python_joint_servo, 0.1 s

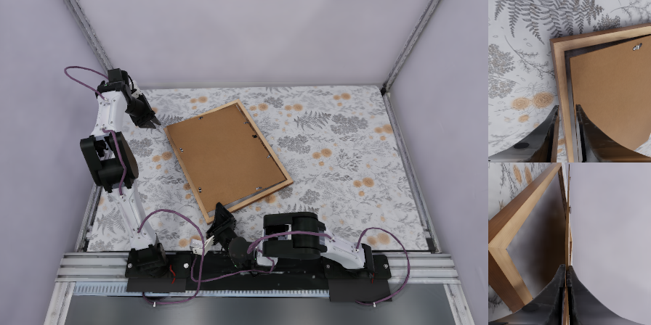R joints 86 134 48 86 48 -83, 174 126 65, 78 63 -3, 11 -9 99, 3. L joints 13 126 114 -57 17 -17, 480 363 115, 40 -19 -90, 39 -85 36, 16. Camera -158 19 959, 49 2 -87, 1 -100 -2
right.servo_j([1.496, 2.339, 0.840, 1.497, 0.835, -1.455])
right.gripper.move(0.003)
left.servo_j([0.233, 2.191, 1.987, -0.994, 0.289, -0.295])
left.gripper.move(0.016)

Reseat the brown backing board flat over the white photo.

right.servo_j([1.493, 2.334, 0.847, 1.501, 0.832, -1.453])
right.gripper.move(0.000)
left.servo_j([0.308, 2.070, 1.793, -0.921, 0.527, -0.228])
left.gripper.move(0.024)
